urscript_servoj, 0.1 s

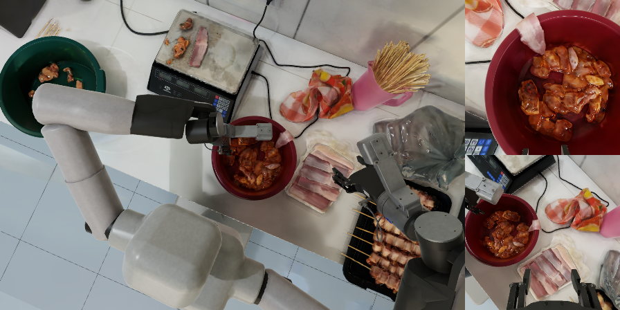R joints 11 123 25 -99 62 66 79, 343 -273 408, 39 35 -85, 73 -68 6, 55. L joints -125 31 113 -115 -132 62 16, 331 25 136, 10 -18 -98, -91 -40 -1, 46. Camera 190 -41 1078, 11 4 -99, 38 -93 0
servoj([0.2000, 2.1397, 0.4313, -1.7216, 1.0776, 1.1516, 1.3708]) # right
rq_move(55) # right
servoj([-2.1888, 0.5436, 1.9793, -2.0114, -2.3024, 1.0773, 0.2736]) # left
rq_move(87) # left

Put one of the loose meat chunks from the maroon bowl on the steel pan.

rq_move(54) # right
servoj([-2.1782, 0.4386, 2.0116, -1.9926, -2.2302, 1.0922, 0.1915]) # left
rq_move(83) # left
